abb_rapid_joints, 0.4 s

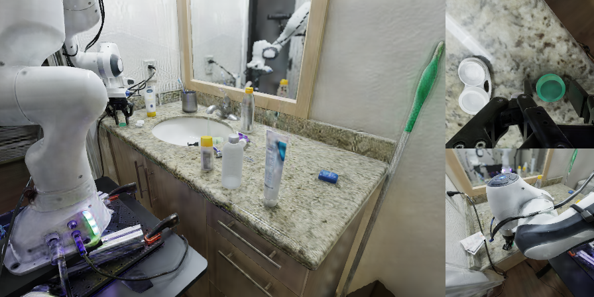R joints 51 26 2 -116 -1 143 9, 363 483 16, 1 0 -100, -69 72 0, 45. Camera -87 -574 398, 66 60 -44, 68 -74 1
MoveAbsJ [51.3,25.6,1.8,-116.1,-1.4,142.9,8.8], vmax, fine, tool0;
g_MoveTo 44.7;

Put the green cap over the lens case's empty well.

MoveAbsJ [51.1,25.6,2.1,-116.0,-1.1,142.9,8.8], vmax, fine, tool0;
g_MoveTo 40.1;
